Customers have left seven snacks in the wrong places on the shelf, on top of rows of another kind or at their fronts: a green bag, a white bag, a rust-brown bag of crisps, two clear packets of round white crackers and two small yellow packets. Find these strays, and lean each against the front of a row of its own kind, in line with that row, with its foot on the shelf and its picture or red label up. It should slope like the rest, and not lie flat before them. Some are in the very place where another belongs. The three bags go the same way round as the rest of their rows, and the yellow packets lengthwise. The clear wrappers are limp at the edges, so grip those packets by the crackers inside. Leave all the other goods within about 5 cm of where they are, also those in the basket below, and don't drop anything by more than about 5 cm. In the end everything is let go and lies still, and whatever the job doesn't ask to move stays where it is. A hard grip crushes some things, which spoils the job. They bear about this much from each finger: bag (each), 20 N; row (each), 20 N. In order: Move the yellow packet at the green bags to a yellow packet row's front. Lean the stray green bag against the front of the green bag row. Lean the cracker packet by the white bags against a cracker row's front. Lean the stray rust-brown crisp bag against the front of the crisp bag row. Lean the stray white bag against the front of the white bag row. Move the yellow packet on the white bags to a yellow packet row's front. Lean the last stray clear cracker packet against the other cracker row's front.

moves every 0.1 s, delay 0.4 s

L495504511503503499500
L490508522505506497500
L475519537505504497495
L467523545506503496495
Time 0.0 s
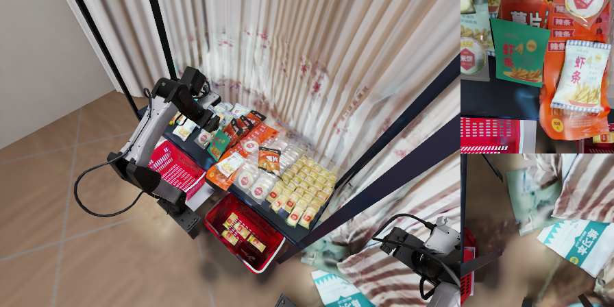C554 R616646273528589535576502435094 L480642388529588538577502436094

L462528550506503495495
L463531553506504495495
L463532555506505495495
L463532555507505495495
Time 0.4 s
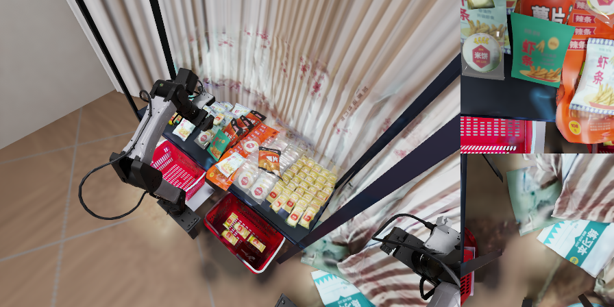C554 R616646273528589535576502435094 L472648395527588539579503438091

L462531555507504495495
L462532554507504495495
L462533554506504495495
L461532554506503495495
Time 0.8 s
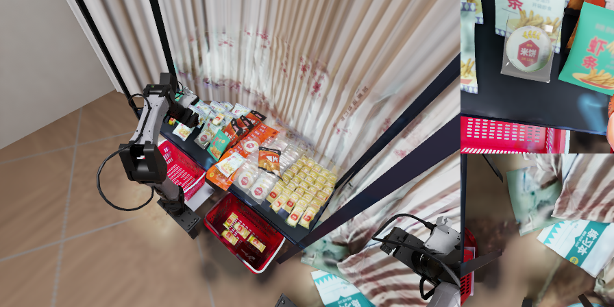C554 R616646273528589535576502435094 L454661410526588541582502443084

L460528555507502495495
L458523557508502496495
L458523556508502496495
L458526555507501495495
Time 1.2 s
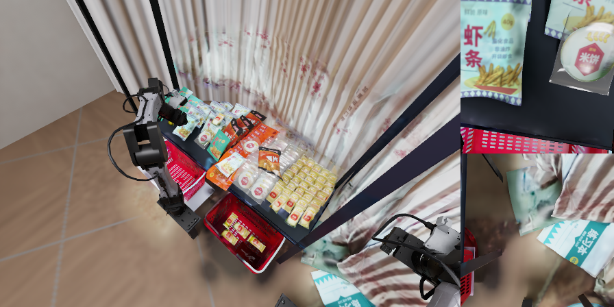C554 R616646273528589535576502435094 L438676425527587540584499446077

L459528553506501495495
L460528552506501495495
L472525545505502495495
L485522538504503495495
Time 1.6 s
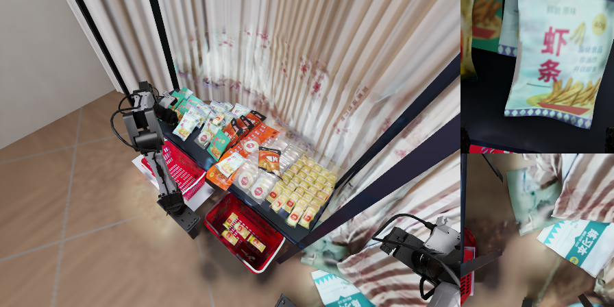C554 R616646273528589535576502435094 L422688441527586543586498449070

L502518527503505495495
L512515520501506495495
L514509511501505495495
L514504507501505495495
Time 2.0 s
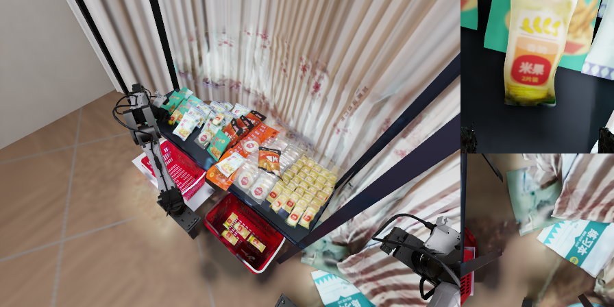C554 R616646273528589535576502435094 L408699456527585546587499451063

L514501503500504495500
L512501503501504495500
L511501503500504496500
L511501502500504495500
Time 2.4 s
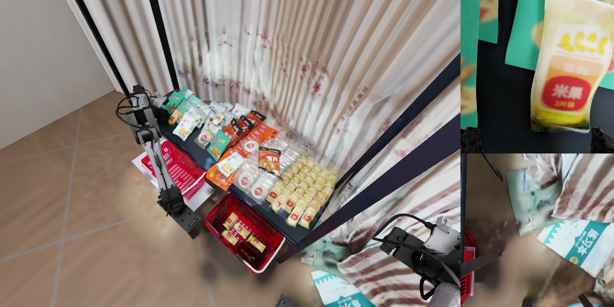C554 R616646273528589535576502435094 L406704462527584547587499450056

L510502501500503496500
L509502498499502497500
L505502498
L502502498
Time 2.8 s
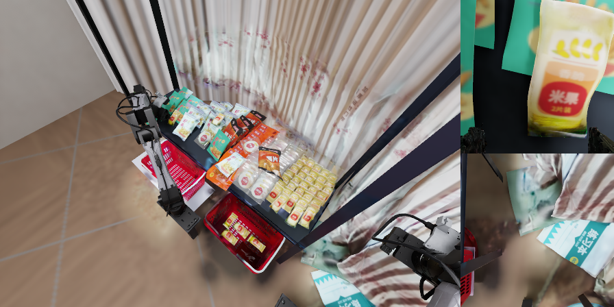C554 R616646273528589535576502435094 L407704463528584547586499449054

L500502498
L499502499
hold
hold
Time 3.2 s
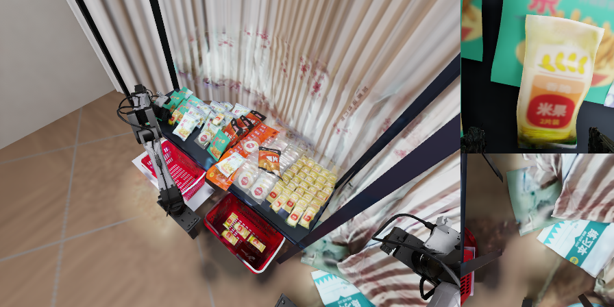C554 R616646273528589535576502435094 L409704463532583547585497447054

hold
L501498507508501501500
L504495514516502501500
L509498511517503501500
L511486511519503502500
L511473520519503503500
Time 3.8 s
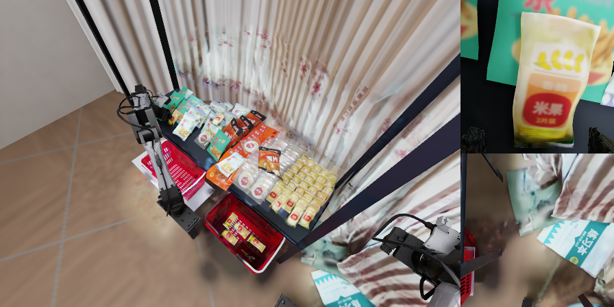C554 R616646273528589535576502435094 L409704463532583546585496447054

L511470527518504503500
L510474530515504503500
L509482526511503502500
L503484521509502502500
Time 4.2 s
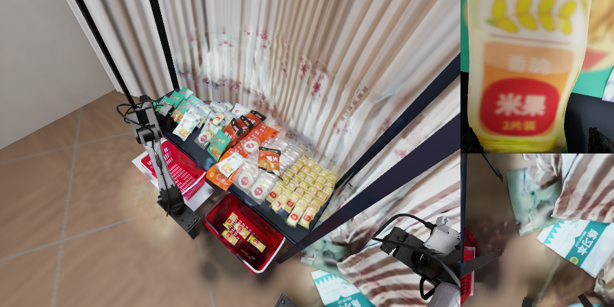C554 R616646273528589535576502435094 L413717460536581547584494445054

L500489515507500501500
L498493509505500501495
L498494508504499501495
L498494508504499501495
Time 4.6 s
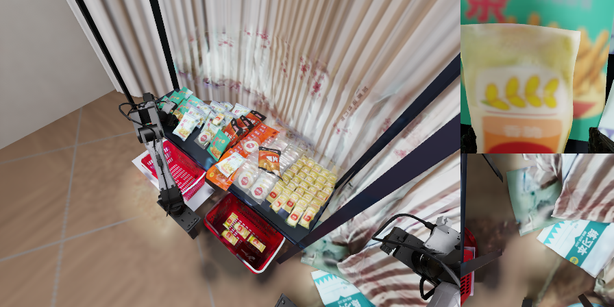C554 R616646273528589535576502435094 L417713466537577552581501442054

L498494508504499501495
L498495507504500501495
L499496505503500500495
L500497503501500500495
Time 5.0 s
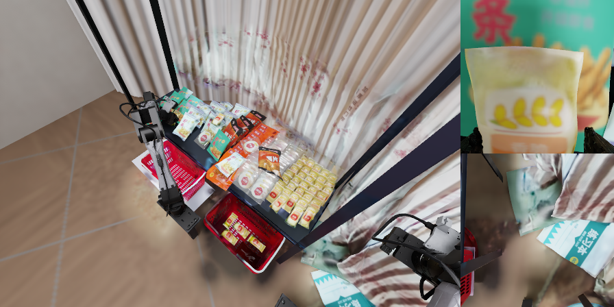C554 R616646273528589535576502435094 L417712467537576554581502441049

L500498502501500500495
L500498501500500500495
L500499501500500500495
L500499500500500500495
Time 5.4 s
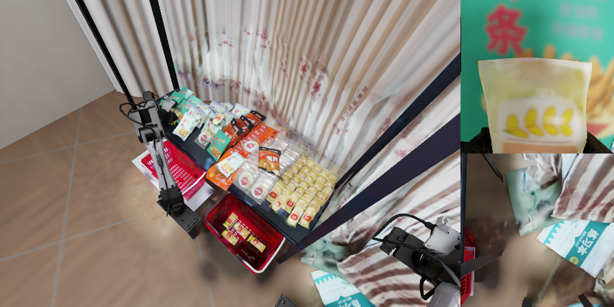C554 R616646273528589535576502435094 L417712468536575556581505441042

hold
L501501499499500500508
hold
L496486495502499500500
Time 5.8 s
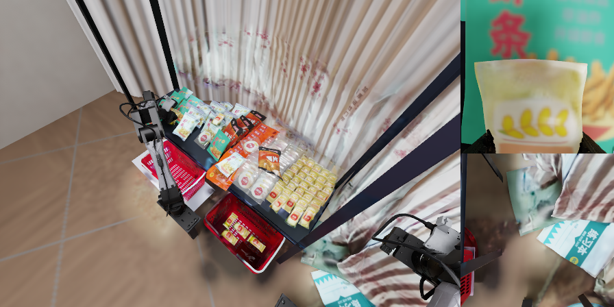C554 R616646273528589535576502435094 L417711469536574556581505441038

L492471492504498501500
L489458488505497502500
L486444487508496503500
L487445490508496503500
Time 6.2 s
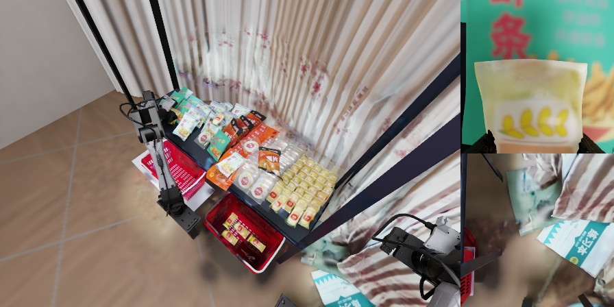C554 R616646273528589535576502435094 L417711469536574556581505441037

L488457492507497502500
L492476493503498501500
L495488493
L496489493
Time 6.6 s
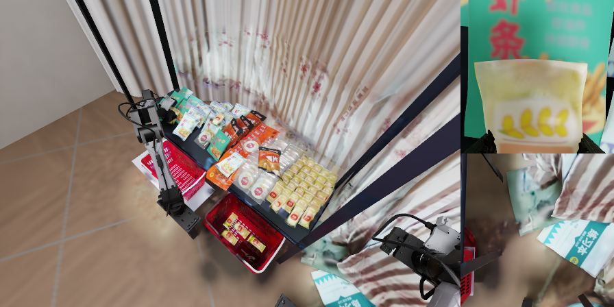C554 R616646273528589535576502435094 L416705467535573558581507442037

L496489493
L496489493
L496488495
L498489497
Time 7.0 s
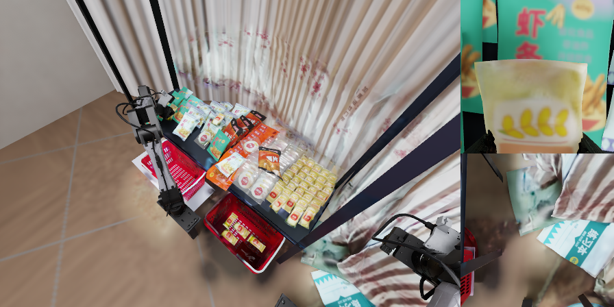C554 R616646273528589535576502435094 L415700467534571561581510443037

L500494499
hold
L502504499
L502504499
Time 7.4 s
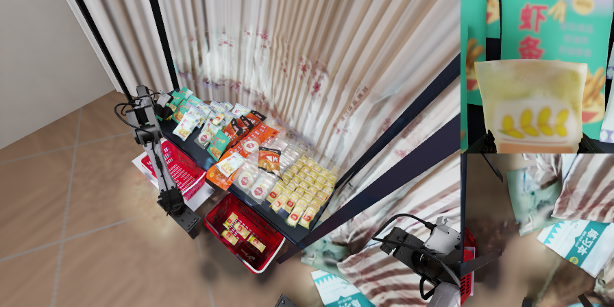C554 R616646273528589535576502435094 L414698466533571562582511444037

L501504500
L501503500
L501502501
L501502501
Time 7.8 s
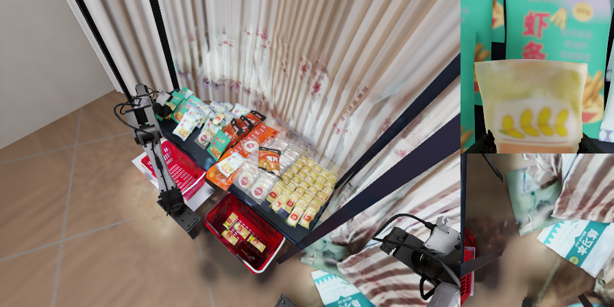C554 R616646273528589535576502435094 L414696466533571562582511444037

L500502501
L500502500
L500502500
L510496492501500499500
L519490483
L533482470502500498500
L542467467506501499500
L552464462508502499500
L555469459508502498500
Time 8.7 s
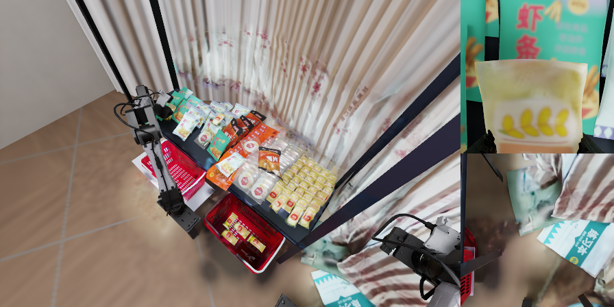C554 R616646273528589535576502435094 L415699463534572560583508444037

L555480456506502498500
L554487454505501497500
L553490455504500497500
L552491455504499497500
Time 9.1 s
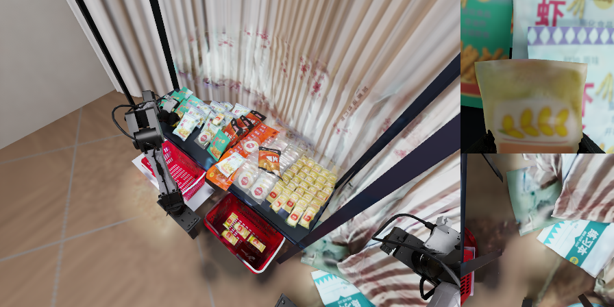C554 R616646273528589535576502435094 L430694447538572558582503443037

L550491457504498498500
L548493457504496499500
L547493458504495499500
L546494458503494499500
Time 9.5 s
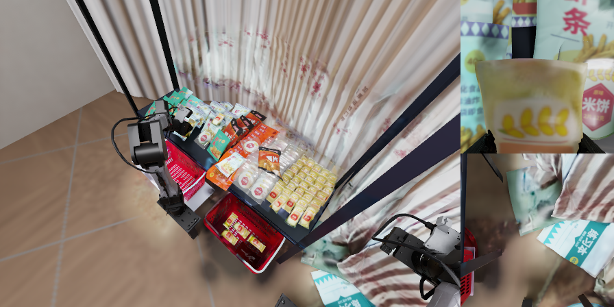C554 R616646273528589535576502435094 L450692427545570555579498439037

L546494460504493498500
L545494461504492497500
L544493463504492497500
L542492467505491496500
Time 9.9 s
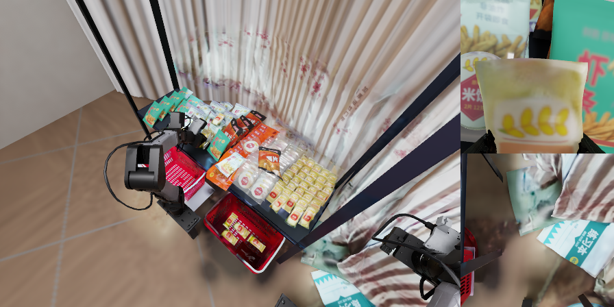C554 R616646273528589535576502435094 L470691408550569553576495435037

L541491471506490495500
L539491473506489494500
L541488473506488493500
L544486473506488492500
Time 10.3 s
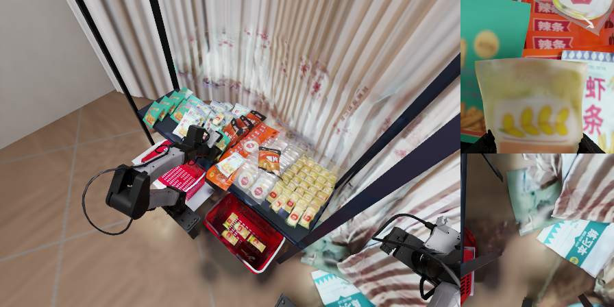C554 R616646273528589535576502435094 L490691388554568549572493431037

L548486470506489491500
L553487469505490490500
L560481467506491488500
L566475465506491485500
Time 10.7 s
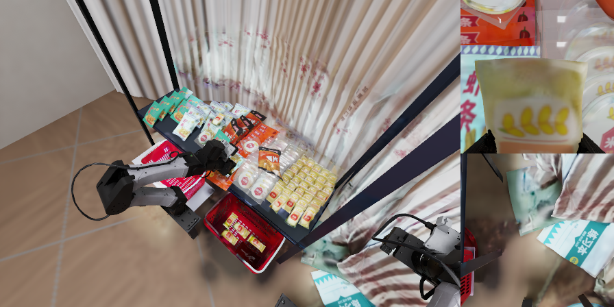C554 R616646273528589535576502435094 L506692371559567546568491427037

L567479463505492485500
L566485461504493486500
L555495474504493490500
L546503485505492493500
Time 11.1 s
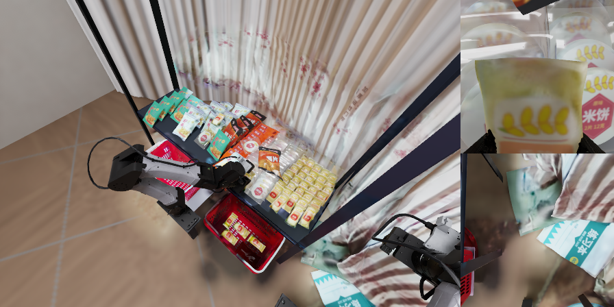C554 R616646273528589535576502435094 L523695352560568542564491424037

L533511504506490497500
L526516513506490500500
L520516517506491501500
L518514519507491500500
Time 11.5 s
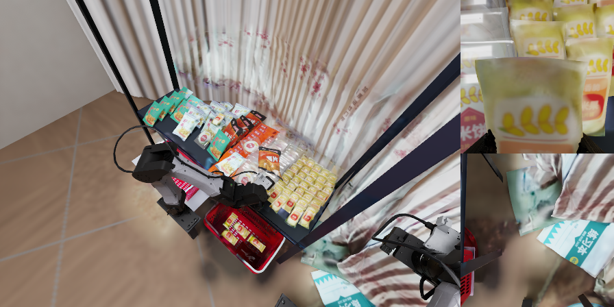C554 R616646273528589535576502435094 L541698336563566540561489422037

L516509519507492499500
L515507520507492499500
L513499517506493497500
L512494515506493496500
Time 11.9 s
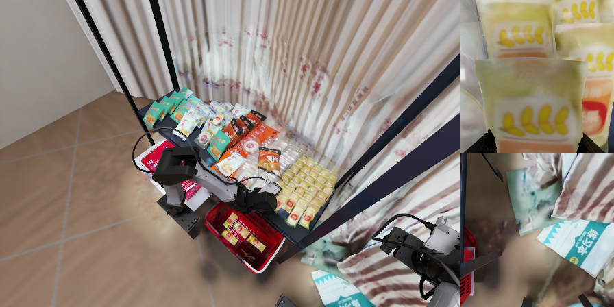C554 R616646273528589535576502435094 L546707336557570543564494424037

L509494514506494496500
L509494513506494496500
L509494513506494496514
L509494513506494496508
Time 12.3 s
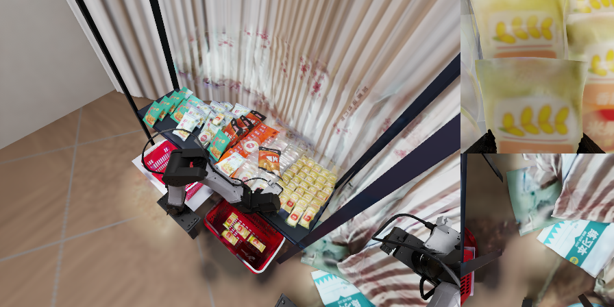C554 R616646273528589535576502435094 L548711338554571545566497425037

L507494512505495496500
L504496508504496497500
L502496505503498498500
L501497502
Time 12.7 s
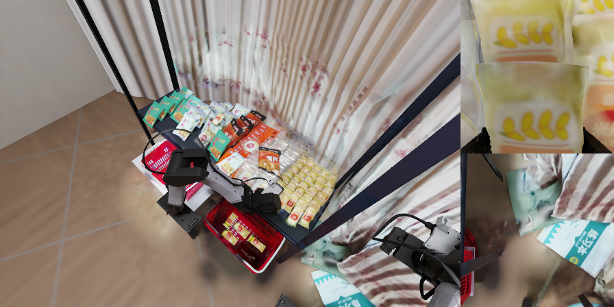C554 R616646273528589535576502435094 L549711338554570546567497426046

hold
L496485495500502497500
L492471491499503493500
L488458487498504489500
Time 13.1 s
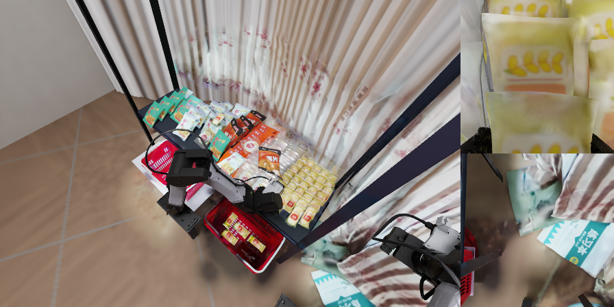C554 R616646273528589535576502435094 L550710341554567551570498428046

L484450485498505487500
L487466486499505491500
L490485490499503497500
L491501495
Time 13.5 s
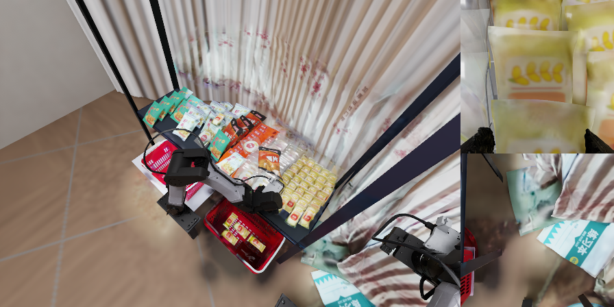C554 R616646273528589535576502435094 L550706341556565551570495429046

L491505496500502502500
L491505496500502502500
L491505495500502502500
L494502495
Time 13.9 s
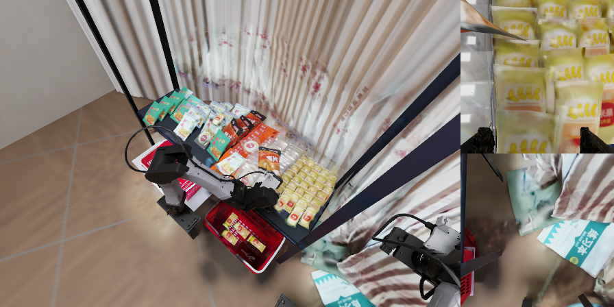C554 R616646273528589535576502435094 L549694339565558549567487427046

L497497496
L498496499
L498499500
L498502500
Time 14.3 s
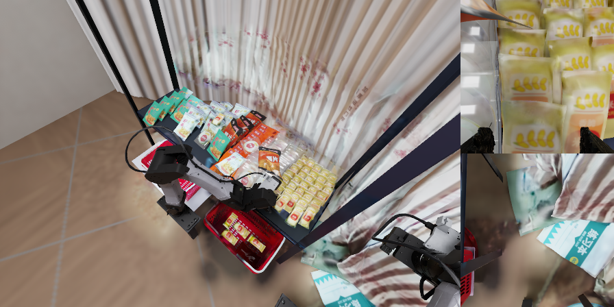C554 R616646273528589535576502435094 L547696338564559549567489427046

L499503500
L500502499
hold
hold
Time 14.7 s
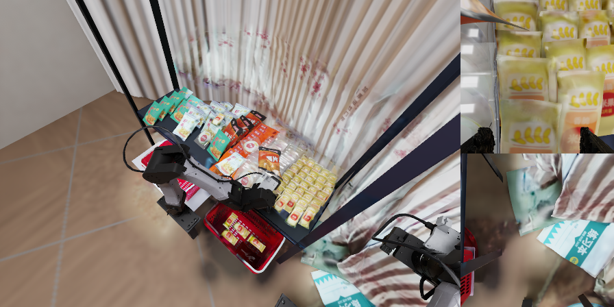C554 R616646273528589535576502435094 L547695338565558549567487426046

L487501509500499507507
L474500519501498512507
L468492527501498513512
L467486532501498512509
L462488537501501512514
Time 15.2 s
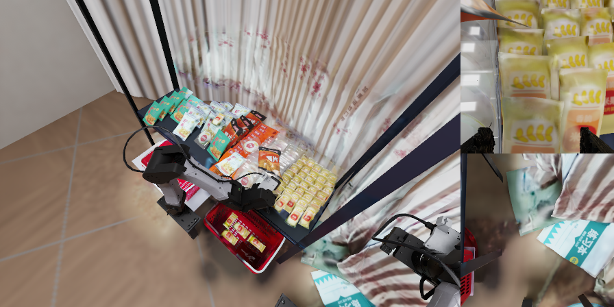C554 R616646273528589535576502435094 L546695338564559549567488426047

L456491540501504511510
L448497544500507509513
L445500543500509507509
L449503538500511504510
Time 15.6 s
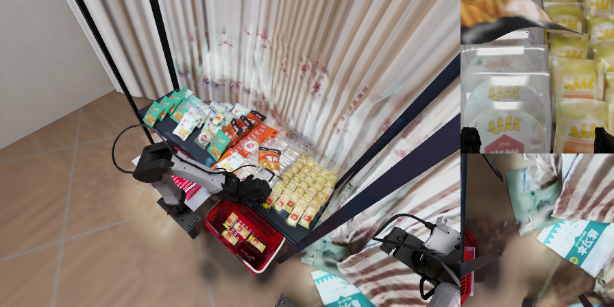C554 R616646273528589535576502435094 L537691346557564552571494430063

L456503533501514502506
L463501530502515500513
L469498529504516497511
L473494529508516494506
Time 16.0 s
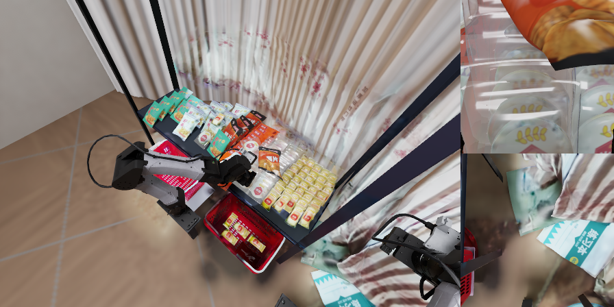C554 R616646273528589535576502435094 L519688364552566554573498432079

L475491531512515492500
L476490530516513490500
L477489530519511490500
L485488523521511490500
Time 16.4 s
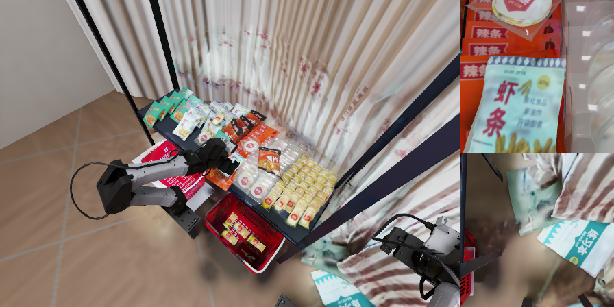C554 R616646273528589535576502435094 L500689378551566554573499432093

L493485518523512490500
L498484515523511490500
L497485515522510491500
L493493516517507493500
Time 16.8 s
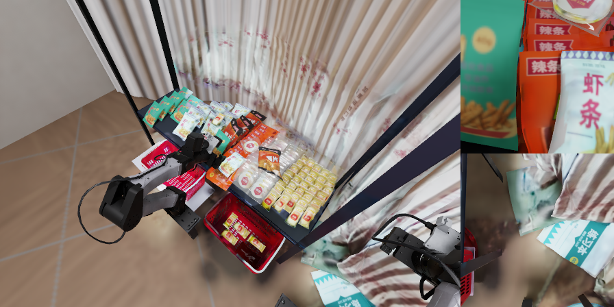C554 R616646273528589535576502435094 L485692389554560559574501433093

L491499515513505494500
L493502515508504496500
L496503514505503497500
L501495511506504498500
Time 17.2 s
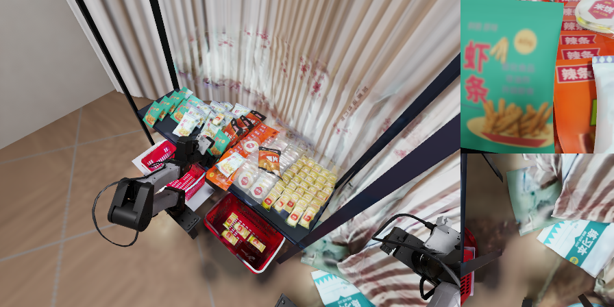C554 R616646273528589535576502435094 L480694393558548566573505432093

L504491508506505498500
L505487506507505498500
L505488505506505498500
L504489505506504498500
